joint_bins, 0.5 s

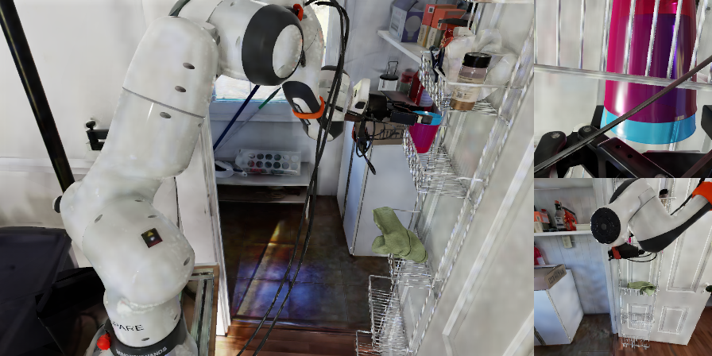R joints 42 31 7 -97 -106 111 123, 664 436 339, 96 -25 -7, 25 96 -11, 88. Camera 179 -369 669, 6 84 -54, 100 -7 1

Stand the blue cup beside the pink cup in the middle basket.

128 127 128 126 127 128 129 128
